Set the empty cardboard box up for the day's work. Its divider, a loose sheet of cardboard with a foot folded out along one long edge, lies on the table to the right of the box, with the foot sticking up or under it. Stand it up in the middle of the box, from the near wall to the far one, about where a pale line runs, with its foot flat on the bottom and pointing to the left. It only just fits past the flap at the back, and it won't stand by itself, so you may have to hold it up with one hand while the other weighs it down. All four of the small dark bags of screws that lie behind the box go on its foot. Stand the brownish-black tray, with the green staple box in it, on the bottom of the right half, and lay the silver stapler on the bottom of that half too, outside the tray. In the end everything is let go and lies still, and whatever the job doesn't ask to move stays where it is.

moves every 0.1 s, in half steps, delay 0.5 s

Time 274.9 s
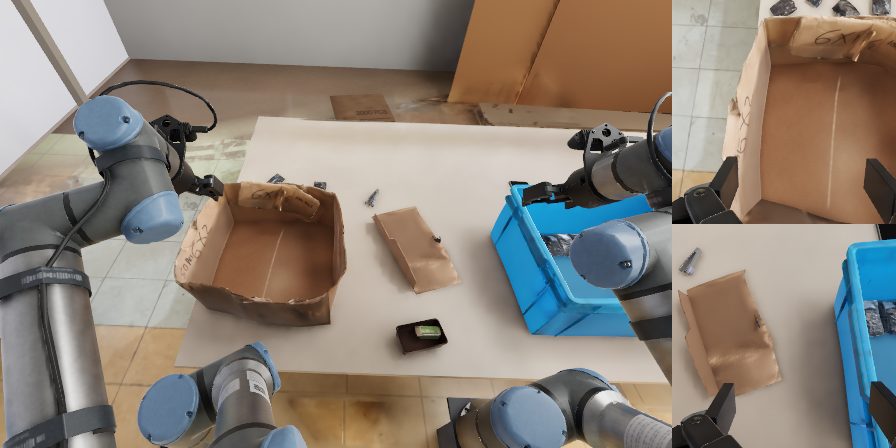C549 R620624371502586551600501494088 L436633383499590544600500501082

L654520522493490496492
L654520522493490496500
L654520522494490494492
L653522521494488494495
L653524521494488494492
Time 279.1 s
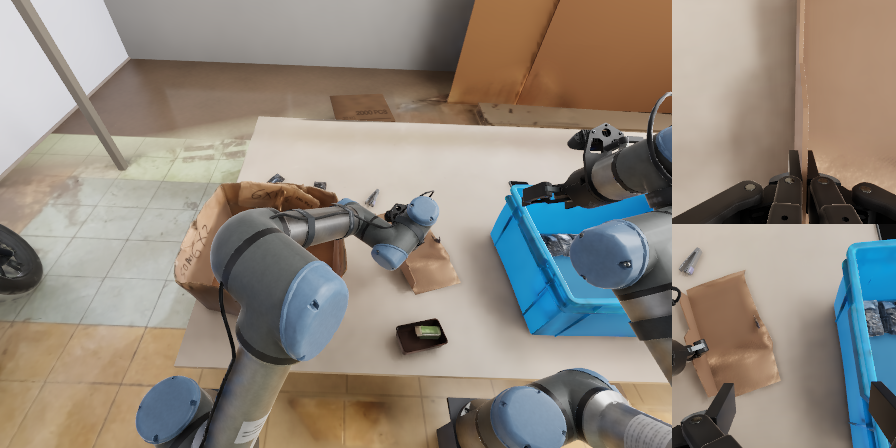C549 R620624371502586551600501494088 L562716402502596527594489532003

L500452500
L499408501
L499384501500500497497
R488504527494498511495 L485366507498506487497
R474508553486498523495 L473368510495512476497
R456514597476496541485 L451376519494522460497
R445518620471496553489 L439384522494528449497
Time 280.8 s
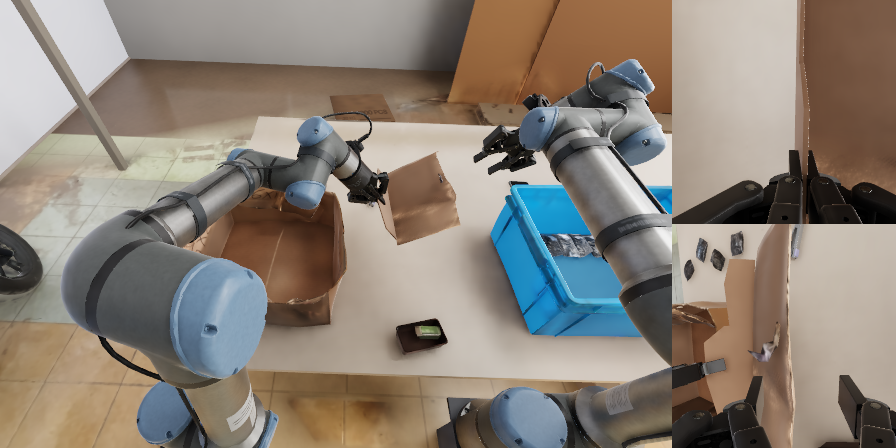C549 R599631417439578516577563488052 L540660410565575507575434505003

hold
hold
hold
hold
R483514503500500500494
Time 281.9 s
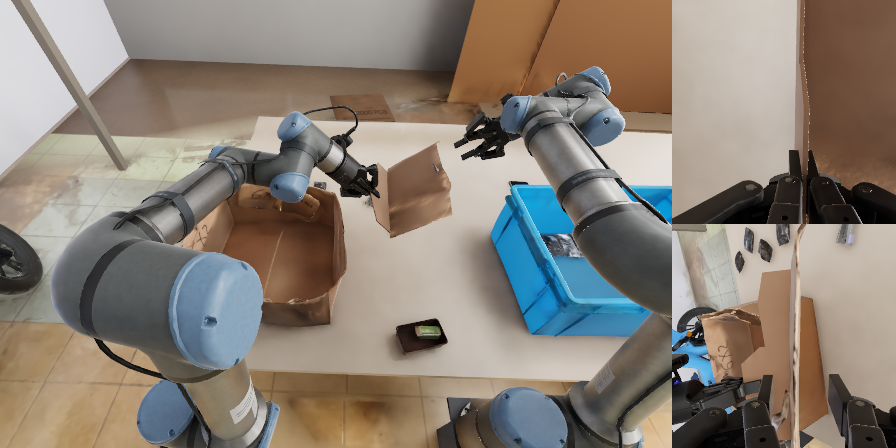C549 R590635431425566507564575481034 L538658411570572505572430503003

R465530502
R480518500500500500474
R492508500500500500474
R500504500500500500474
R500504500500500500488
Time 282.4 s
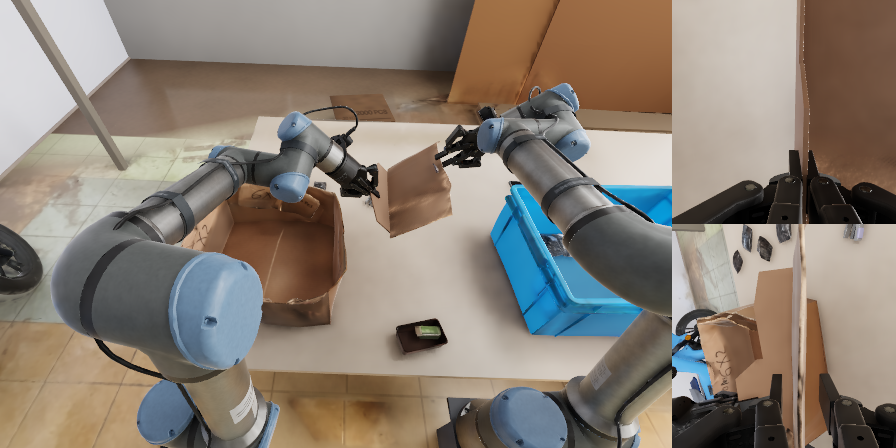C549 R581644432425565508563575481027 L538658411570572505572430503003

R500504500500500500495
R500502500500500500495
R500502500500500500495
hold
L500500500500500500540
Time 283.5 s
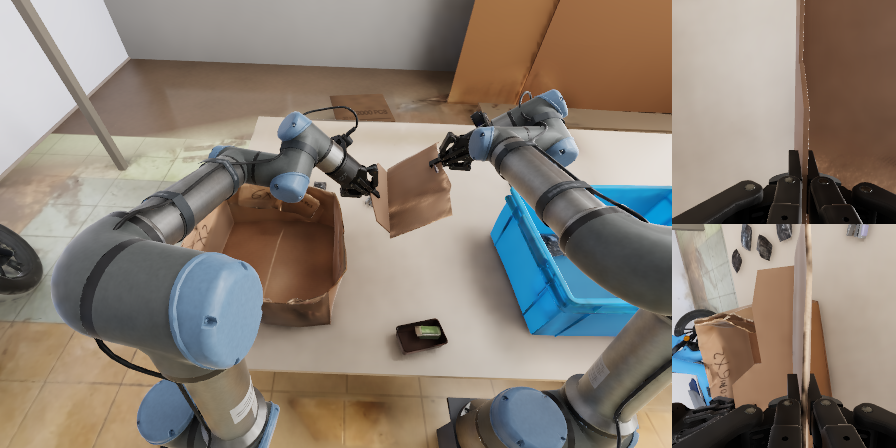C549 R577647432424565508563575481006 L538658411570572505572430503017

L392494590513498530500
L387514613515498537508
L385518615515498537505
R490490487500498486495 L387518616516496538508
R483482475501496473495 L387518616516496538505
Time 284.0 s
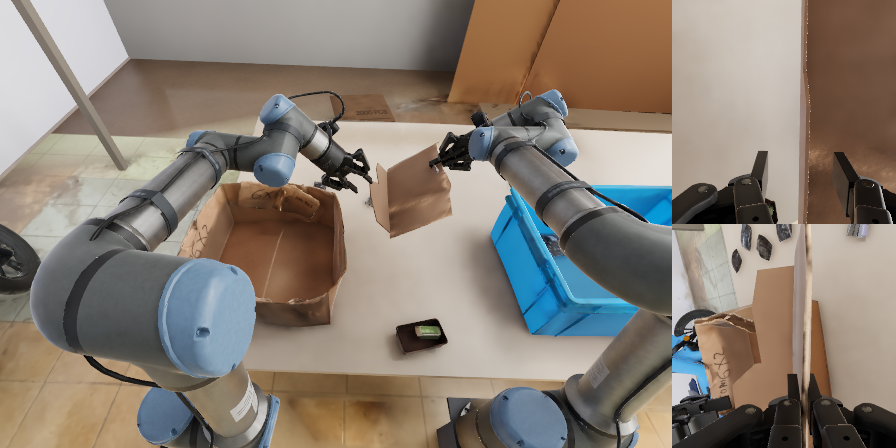C549 R577647432424565508563575481006 L524648415566575506575434502045

R473470459504494459495 L388518617515496537508
R473466454505494455495 L387518616515498537505
R468462449505494452495 L387518616515498537508
R470460451505494452495 L387516616516496538505
R470462451505494452495 L395516605515496534507
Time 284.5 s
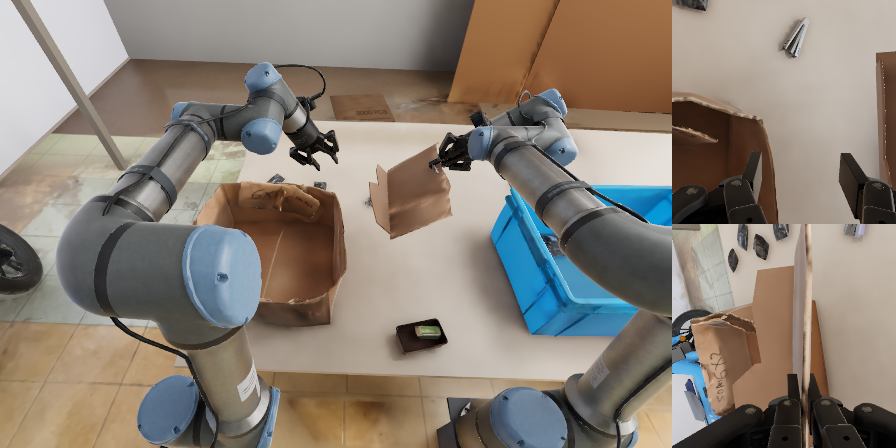C549 R576646431427568507566572481006 L501651438544588517590456497055

R470462451505494452495 L405514595512496531500
R470462451506494453495 L429512570509498523500
R471460452506494453495 L447508554506498517500
R477468461504494462495 L472504526503500508500
R483474469504496470495 L486502511
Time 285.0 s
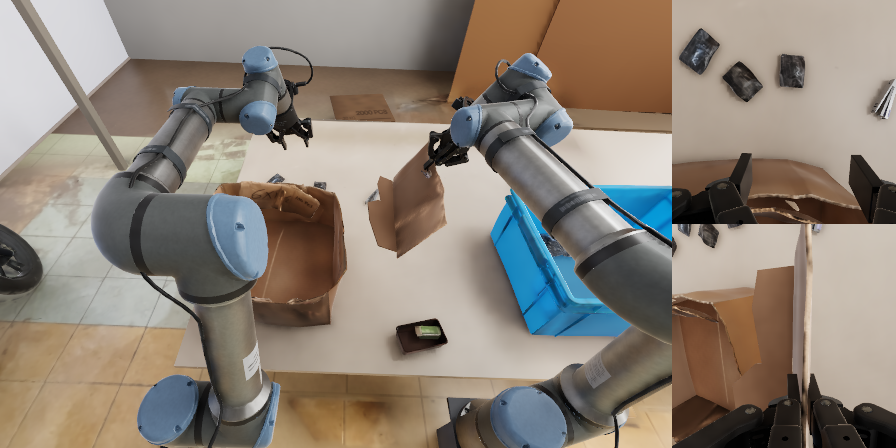C549 R569639419460591507590541487006 L474655467514594530599487496066

R493484485503498486495 L496502499
R496490493503500494495 L497502500
R500494500 L497502500
L497502500
L497502500
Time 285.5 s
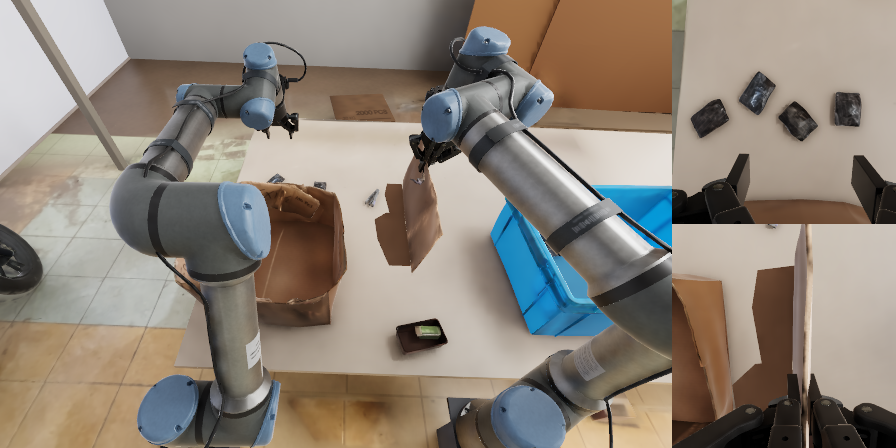C549 R563632409491599508599509493006 L464656478503594534600499497068

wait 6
L504526504491486497500
L507552510483474495500
L517590520470454490500
L524610524463444486500
L529626528459434485500
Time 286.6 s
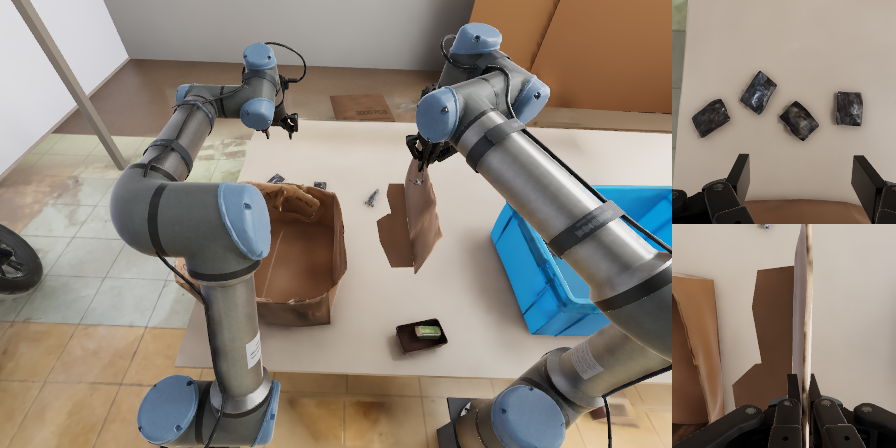C549 R563631409494599510599507493006 L463657478502594534600499497068

L527628527457432484500
L527636527460436486500
L526644528460440486500
L516638521474460492500
L509624517486476495500
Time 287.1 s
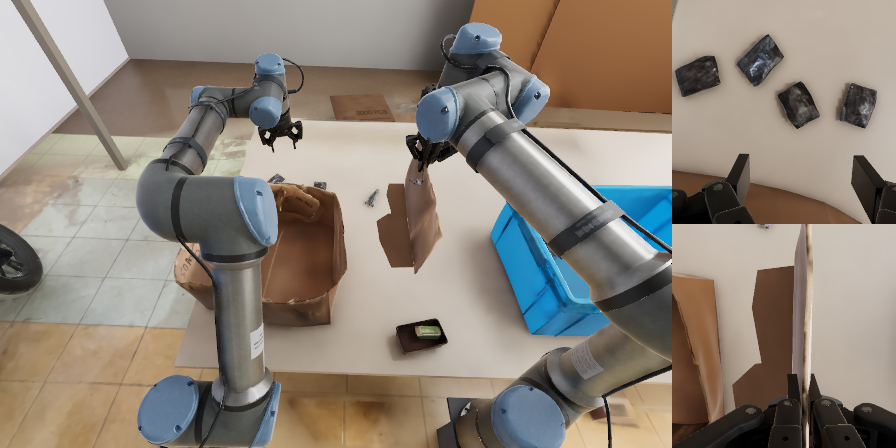C549 R563631409494599510599507493006 L466677481502599512595494532068

L503592508496494499500
L503570508
L501534504
L501514501
hold
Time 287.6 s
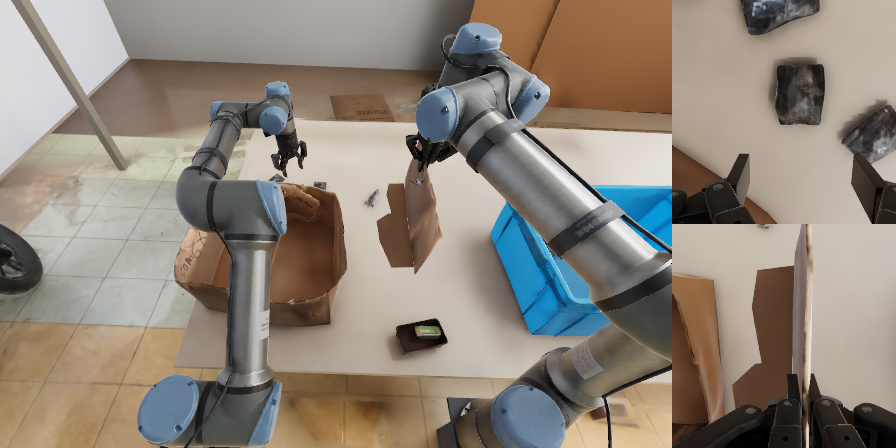C549 R563631409494599510599507493006 L471708486510599489575500567068

hold
L501496501
L501496501
L501496501
L501496501
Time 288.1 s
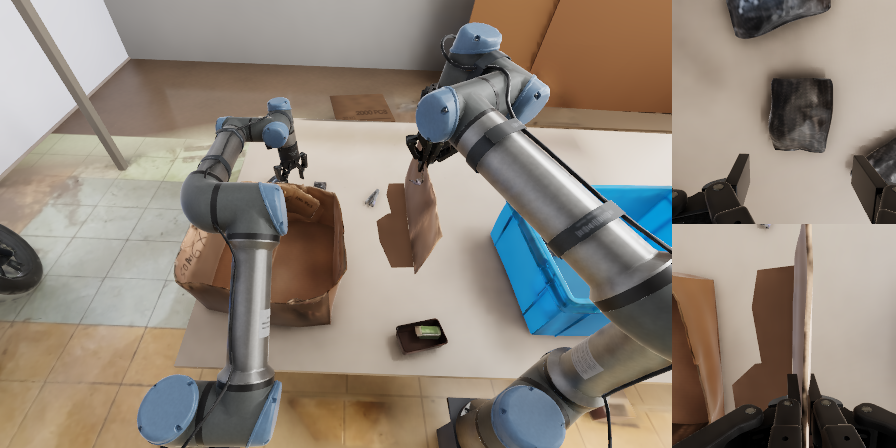C549 R563631409494599510599507493006 L471717487510599487574501567068

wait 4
L494520509500502500500
L489540517500506500500
L486560520500508500500
L485564516500508500500
L492558506
L496552499
L500538494
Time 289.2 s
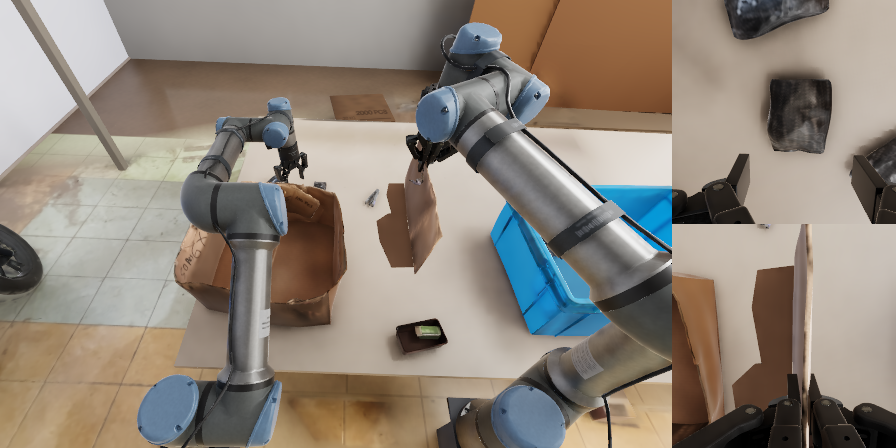C549 R563631409494599510599507493006 L471719488510599488575500566068

L500528497
L500518497
L500516497
L500512497
L499510499
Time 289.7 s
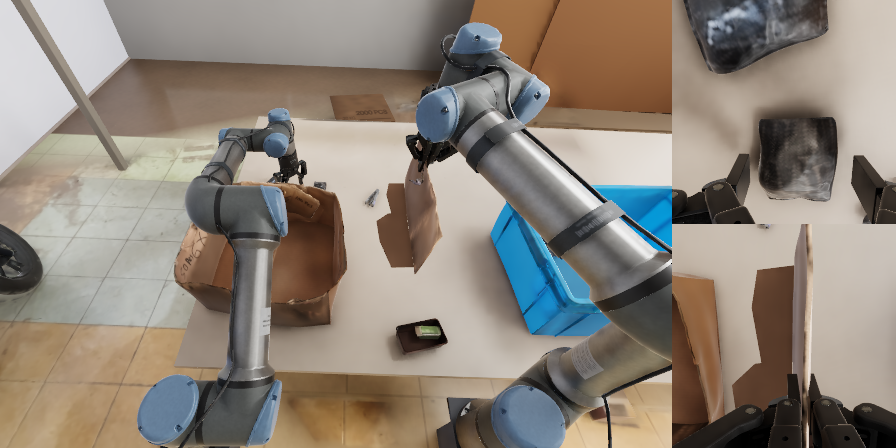C549 R563631409494599510599507493006 L469729490510599488577500563068

L499510499
L499508499
L500508497
L500508497
L500506497
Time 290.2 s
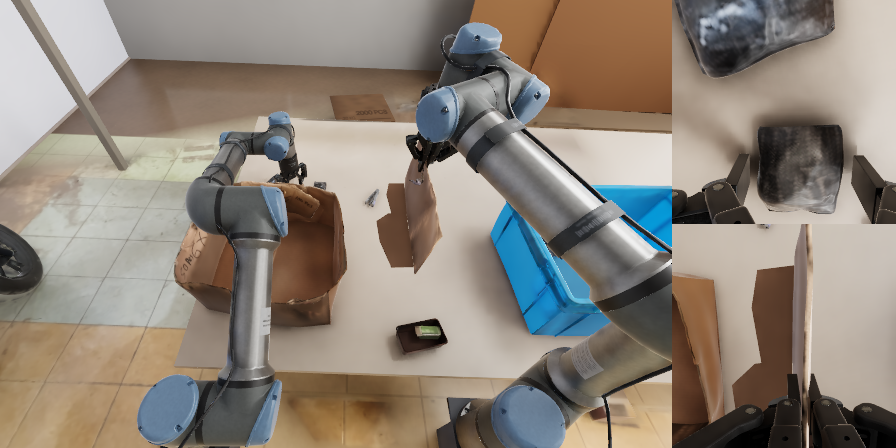C549 R563631409494599510599507493006 L469731490510599488577500564068

L500504500
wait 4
L500494497
L500484497
L500486497500500500495
L500488503500500500495
L500494503503500500484
L500496503500500500489
L500500500500500500479
L500496503500500500489
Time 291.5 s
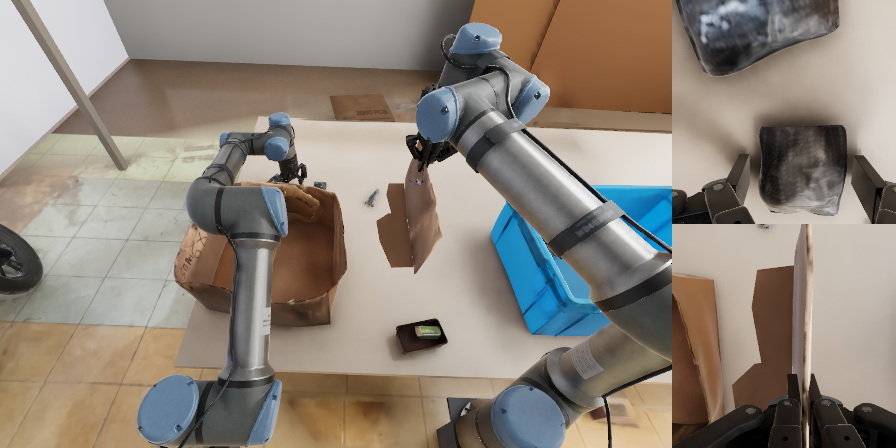C549 R563631409494599510599507493006 L469731490510599487577500564068

L501500499500500500479
L500498500500500500488
L500498500500500500460
L500498500500500500460
L500470500500500500460
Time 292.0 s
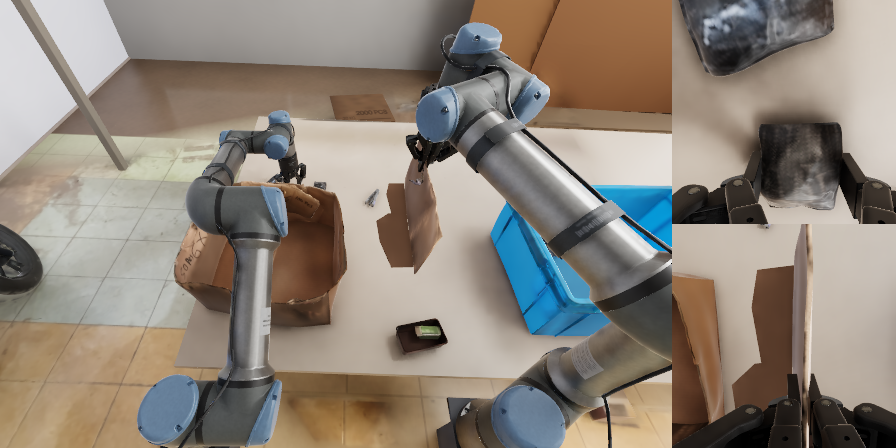C549 R563631409494599510599507493006 L469730490510599488577500564044

L500440500
L499390496
L497360494
L494340489
L491340486
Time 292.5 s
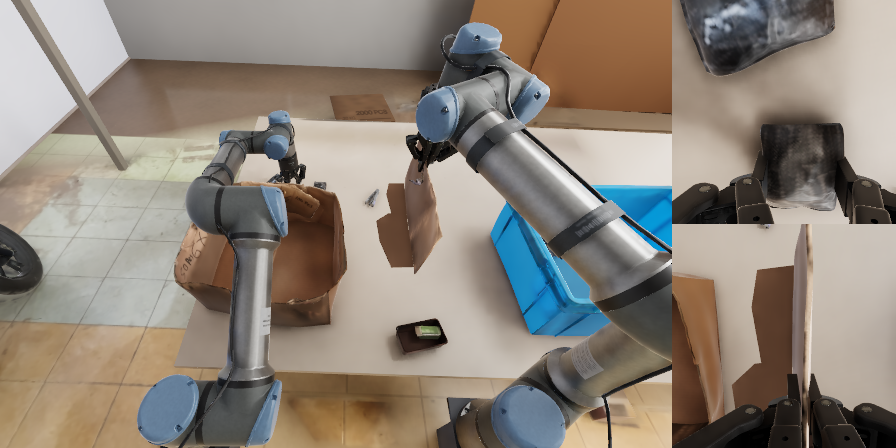C549 R563631409494599510599507493006 L469730490510599487577500564044

R473502499 L488340480
R446504501 L486340478
R398506501 L475348459501494499490
R374508503 L467358442501490499490
R353508502 L452386409500480497490
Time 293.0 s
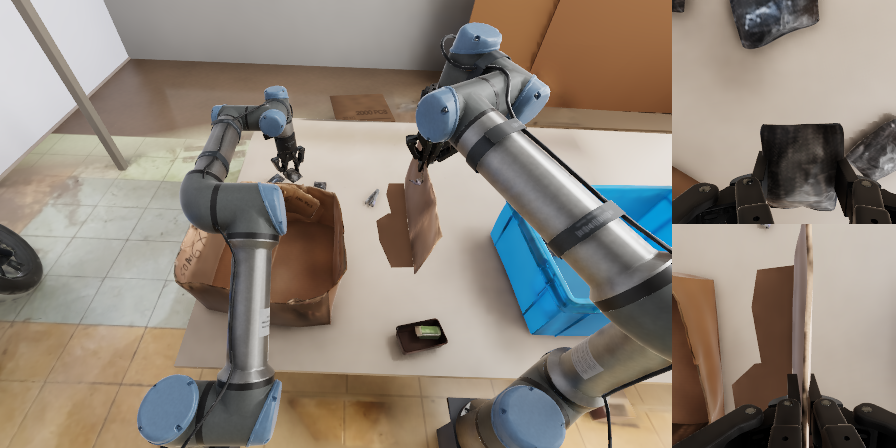C549 R563631409494599510599507493006 L469701488510599487577501564044

R352508503 L443406392500476497490
R349508503 L432444372499470496490
R350510502 L429462369499468496490
R350510502 L428486362499466496490
R350510502 L428488362499466496490
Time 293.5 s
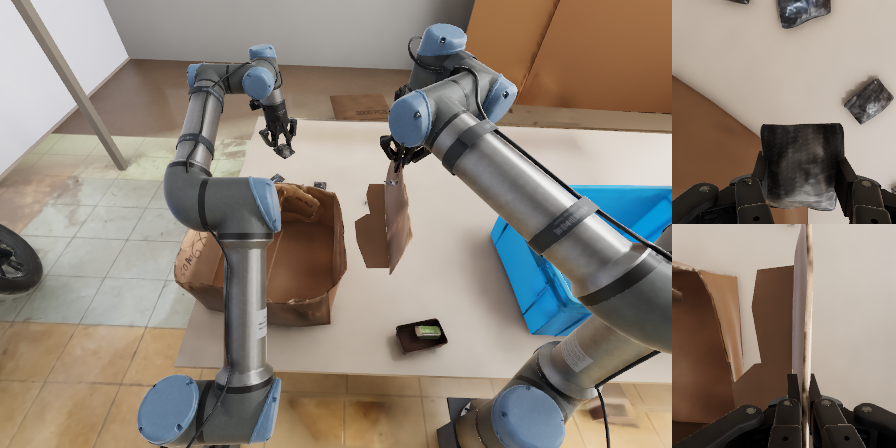C549 R544632408494599510599507493006 L464671479511599488575500567044

R350510502 L428494362499466496490
R352512503 L426492364499466496490
R352512503 L428494362499466496490
R352512503 L428494362499466496490
R366510500 L428494362499466496490
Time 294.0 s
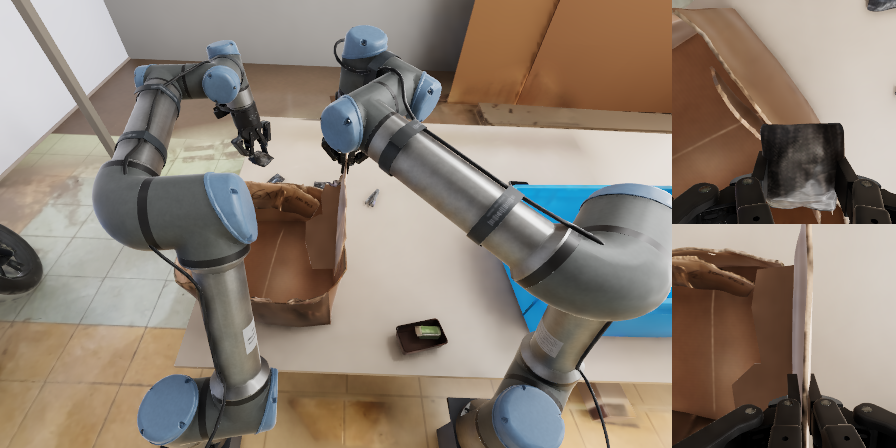C549 R507633409493599510599507493006 L447661447517598490554499584044

R381510502 L426494364499466496490
R412510501 L433494376500470497490
R434508502 L442498388497474497490
R469506500 L458498417499480499490
R487504502 L468498438499484499490
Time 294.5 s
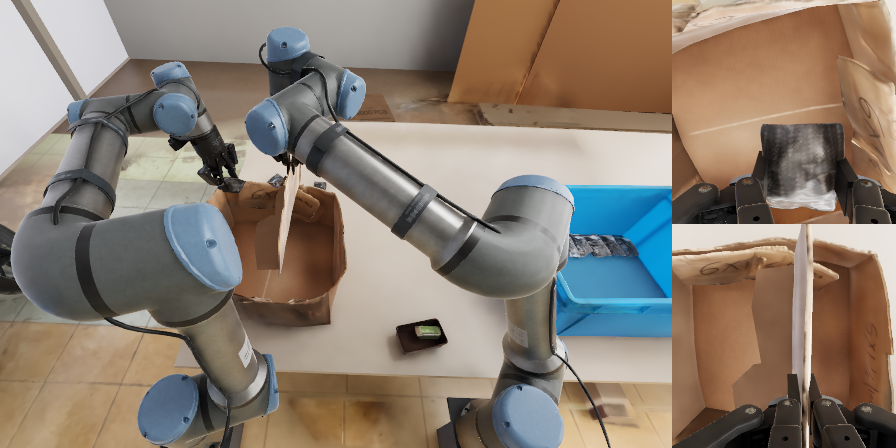C549 R476635409493599510599507493006 L432660419522597493533499594044

R500504500 L484498471501492499490
L494500486
hold
hold
hold
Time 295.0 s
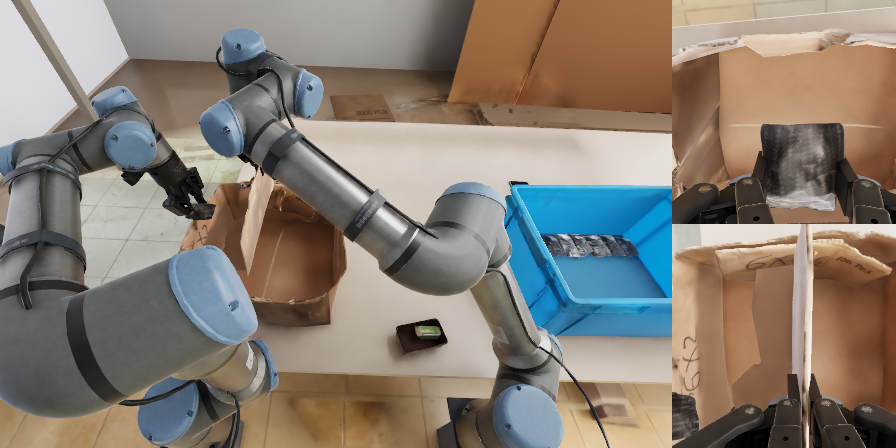C549 R460636409494599510599507493006 L418659393525597497511500599044

hold
R500524494
R498544487499500499495
R500568483
R498570487
R501582493
R500584497
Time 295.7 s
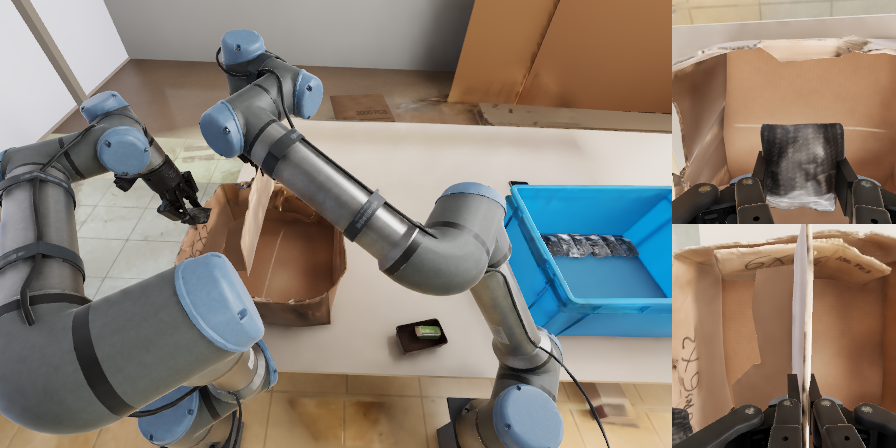C549 R460637409494599510599507493006 L418659391526597498510500600044

R501588499 L524504495500500503490
R501588499 L551508491
R501588499 L589528483499500507490
R501588499 L606546480500500508490
R501588499 L595588483500500508490
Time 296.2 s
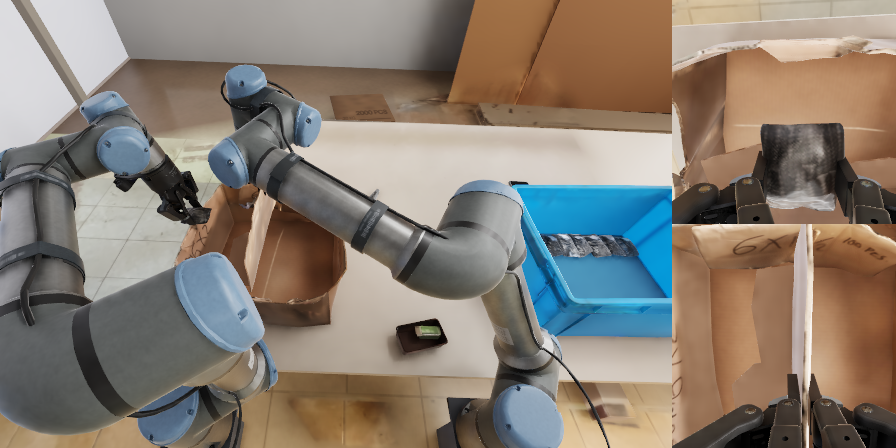C549 R460653407495599509600506493006 L418659391526597498510499600044

R501590499 L568616488
R501578499 L537640494
R501568499 L527644495
R500548500 L521646498
R500538500 L523644497
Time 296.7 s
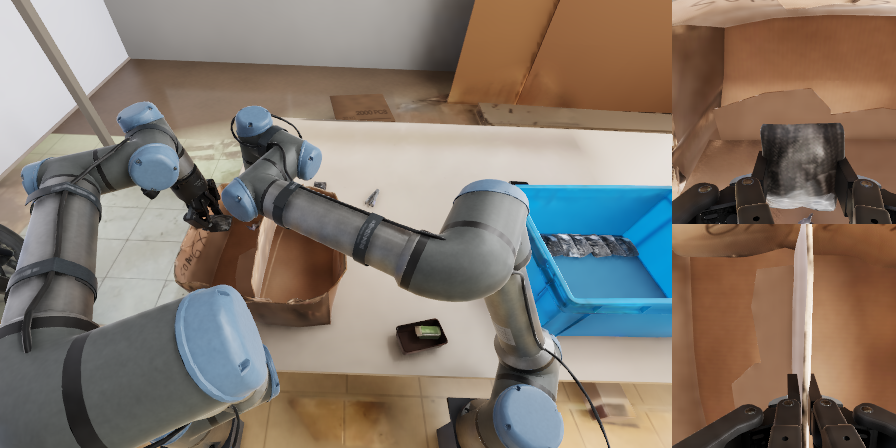C549 R460673407494599509600506493006 L433665388522598498510500600044

R500528500 L521628498
R501530499 L518614498
R501520499 L516586498
R501510499 L513570498
R503506497 L513554498
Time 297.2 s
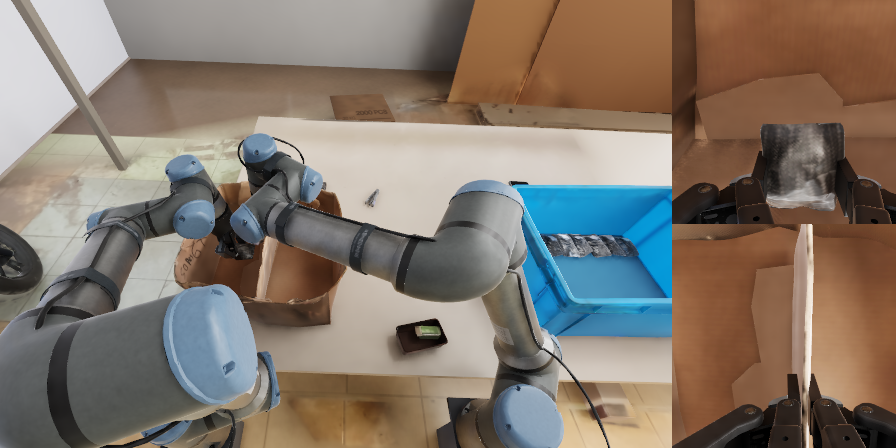C549 R460689407494599509600506493006 L442699387521598498510500600044

R503506497 L513552498
R501506499 L513548498
R501506499 L511544497
R501506499 L508526497500500500518
R501506499 L504510499500500500518
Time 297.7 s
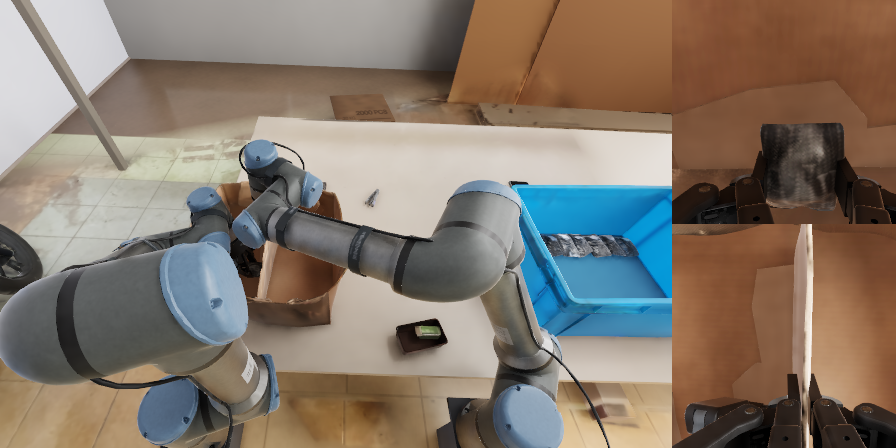C549 R460692407494599510600507493006 L445718387521598498510500600044

R501506499 L503500500500500500518
R501506499 L501500501500500500513
R501506499
R501506499
R501506499
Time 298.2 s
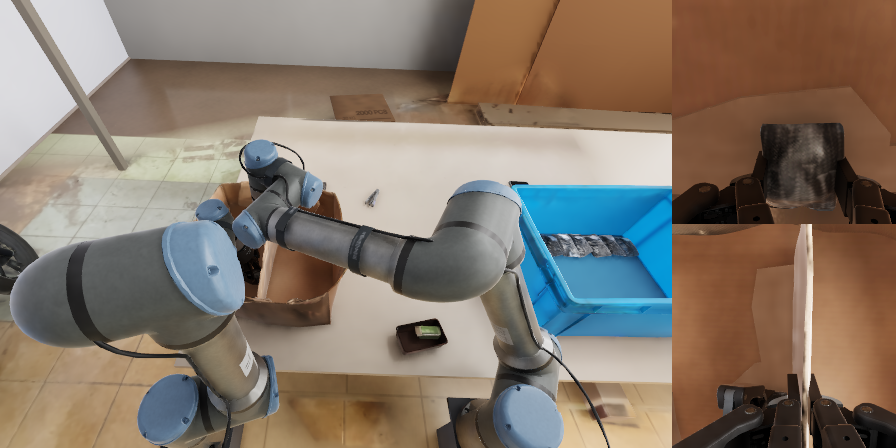C549 R460692407494599510600507493006 L447727386521598498510500600046

R501506499
R501506499
R501506499
R501506499499500499521 L494474500
R501506499499500499521 L486446500
R501478499499500499521 L479402502
R501446499499500501511 L476382502
R503402500499498501500 L476358502
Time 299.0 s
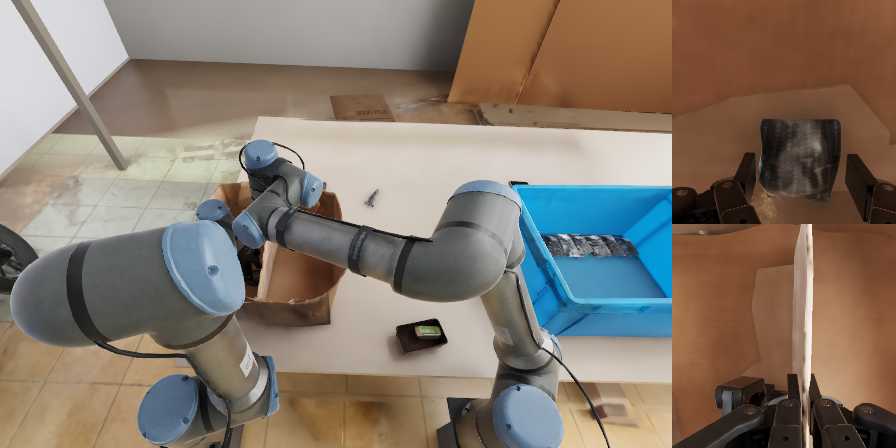C549 R460692407494599509600507493006 L447727387521598498510500600061

R504380499 L476352502
R529378481501480499505 L477346503
R556392463501464499505 L477348503
R594428438500440497514 L486352520501508501500
R611458426499430496510 L495354534501516501500
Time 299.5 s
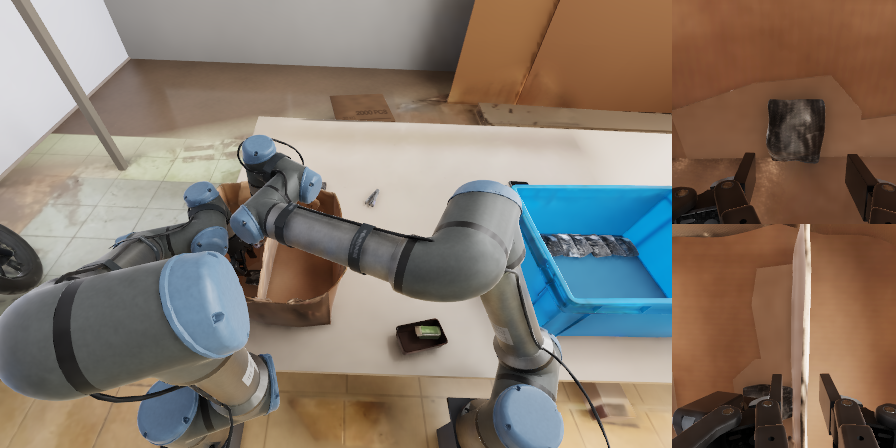C549 R460685407494600508600506493027 L443706387521598498510500600061

R625482418500422494518 L524388576504534504500
R623484416500422494510 L542422603506546506500
R626486416499422496517 L564468629507558507500
R625486418499422496509 L567486632509560508500
R626488416499420496517 L572500635509562508500
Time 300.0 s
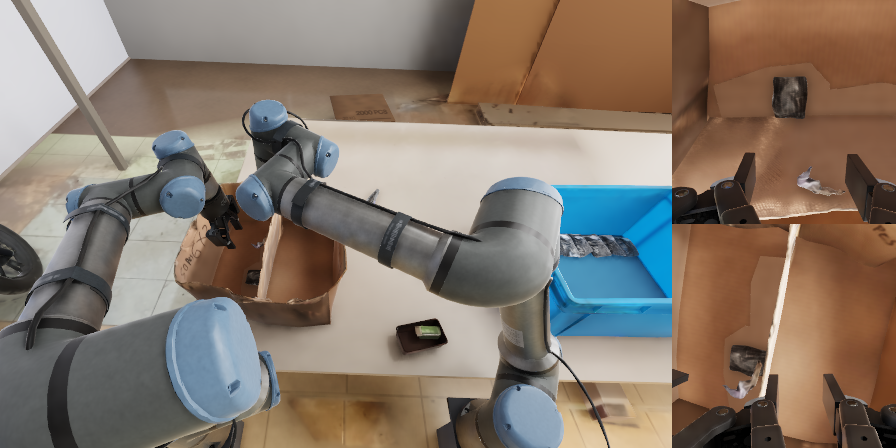C549 R471665399494600507598505518036 L440675389520598498512499599061

R625488418500422494510 L571500633509560508500
R626494416500424494519 L572500635507560507505
R626500416500426494511 L571500633507560507505
R625516418499432496521 L571500633507562507506
R623524419499436496512 L570500635509562508500
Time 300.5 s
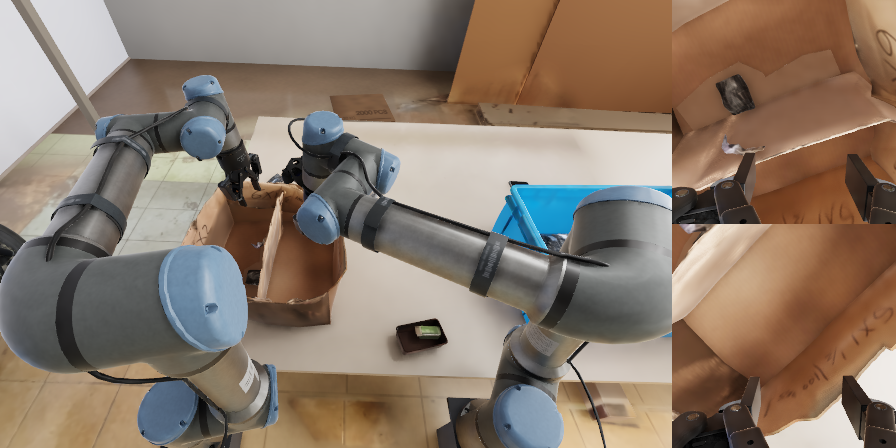C549 R502662379495600502564501576058 L453661417514599497553495584061

R619544424500446497511 L572502635510562507500
R616554426500452497500 L571504633509560508500
R607580434500466497500 L571518633507560507500
R598592439500476500500 L570532629507558507500
R587608448500488500500 L564568612506550506500
